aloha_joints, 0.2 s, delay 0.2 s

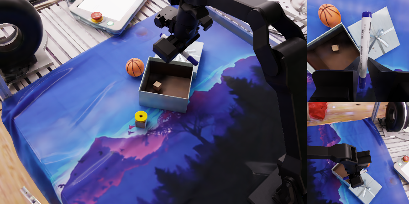R joints -7 125 113 -64 5 -13, 474 -76 129, 22 -12 -97, 8 -99 14, 11. Camera 46 397 711, 45 -40 -80, -64 -76 1
[-0.124, 2.187, 1.972, -1.121, 0.093, -0.233, 0.13]

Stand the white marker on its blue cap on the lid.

[-0.134, 2.031, 1.681, -0.772, 0.194, -0.154, 0.07]
